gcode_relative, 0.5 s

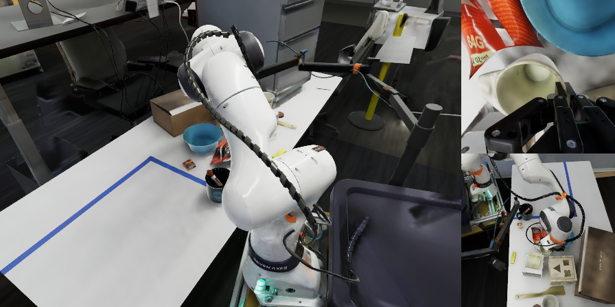R 647 284 93, -5 -7 -100, 59 80 -9, 6. Camera -412 -4 797, 75 20 -63, 26 -97 0

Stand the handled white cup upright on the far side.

G91 G1 X-0.2 Y0.2 Z30.1 A-0.1 B0.1 C-0.1 S0.0
